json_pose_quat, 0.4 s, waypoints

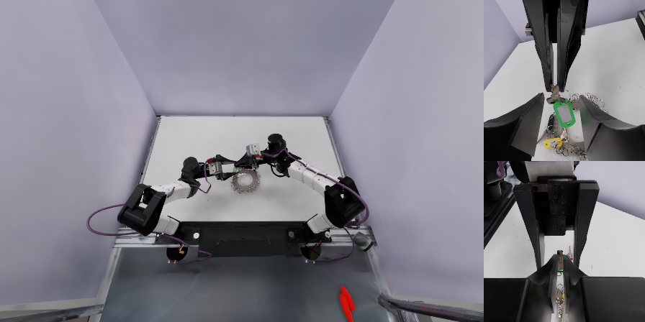R 255 27 239, -14 98 -13, 94 17 29, 8. L 261 36 204, 16 -99 4, -94 -17 -31, 48. Camera -165 8 956, 52 0 -85, -1 -100 0
{"right": {"position": [0.255, 0.027, 0.239], "rotation": [0.429, -0.406, -0.633, -0.501], "gripper": 0.008}, "left": {"position": [0.261, 0.036, 0.204], "rotation": [0.376, 0.452, -0.524, 0.617], "gripper": 0.048}}

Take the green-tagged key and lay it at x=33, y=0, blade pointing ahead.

{"right": {"position": [0.254, 0.027, 0.238], "rotation": [0.431, -0.406, -0.632, -0.500], "gripper": 0.000}, "left": {"position": [0.262, 0.035, 0.210], "rotation": [0.369, 0.440, -0.527, 0.627]}}
